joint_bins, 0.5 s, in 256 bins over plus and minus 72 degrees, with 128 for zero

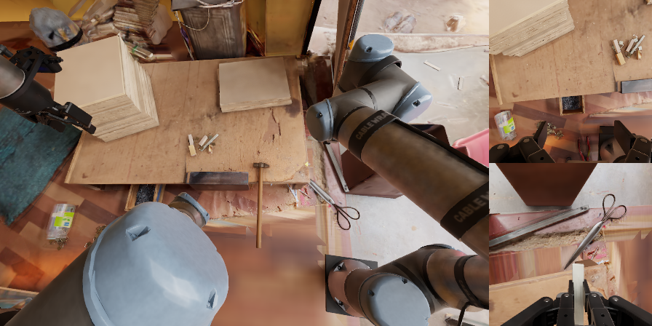R joints -62 -94 -113 -71 94 118, 439 -196 144, -16 0 -99, -99 1 16, 14. L joints -35 -68 -108 -94 90 54, 297 502 331, -1 0 -100, 2 -100 0, 88. Camera 81 -4 767, 36 11 -93, 13 -99 -7

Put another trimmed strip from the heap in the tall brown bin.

98 124 137 117 123 96 0 128 128 128 128 128 128 255
